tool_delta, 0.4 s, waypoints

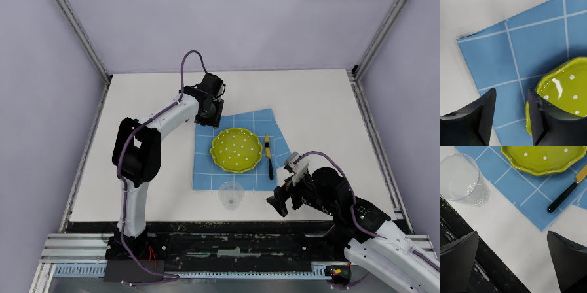R 155 735 265, -65 52 56, 70 13 70, 89. L -65 789 554, 11 89 45, 97 1 -25, 39. Camera 860, -3 87 50, 100 3 0

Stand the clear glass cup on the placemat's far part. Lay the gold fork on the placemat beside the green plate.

R506416536524525481501 L559387523491505519501
